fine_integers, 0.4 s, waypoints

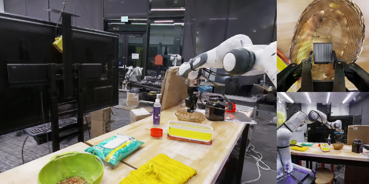R 677 -338 101, 2 0 -100, 17 -99 0, 39. Camera -21 611 420, 80 -58 -18, -58 -81 3
67682,-33831,10116,-31295,-2659,-373,3937

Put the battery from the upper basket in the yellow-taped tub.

66630,-33767,11172,-31275,-2594,-26,49
